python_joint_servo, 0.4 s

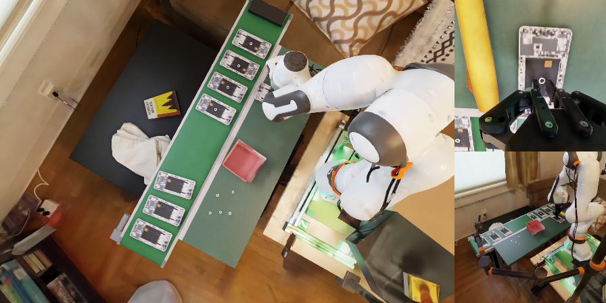R joints -14 16 -8 -151 11 167 -41, 382 -178 314, -1 0 -100, -13 99 0, 21. Camera 374 217 1407, 5 -8 -100, -85 -52 0
arm.servo_j([-0.252, 0.277, -0.142, -2.638, 0.191, 2.909, -0.715])
arm.gripper.move(0.021)

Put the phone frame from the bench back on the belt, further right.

arm.servo_j([-0.273, 0.284, -0.124, -2.639, 0.210, 2.923, -0.736])
arm.gripper.move(0.081)
